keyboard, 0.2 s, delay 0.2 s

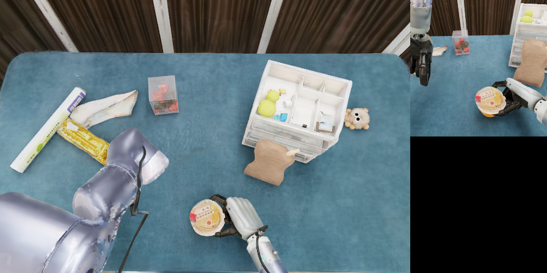R 20 808 73, -93 35 -8, -8 0 100, 57, tips -27 91 126, -39 137 139, -37 82 86, -50 86 73, -62 84 60. L -173 726 88, 25 66 -70, -36 74 57, 41, tips 4 94 120, 22 130 142, 25 85 86, 40 87 72, 54 84 62. Camera 857, 1 93 36, 100 -1 0

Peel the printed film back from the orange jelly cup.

R> a22 q4 x46 L> d6 f2 z5
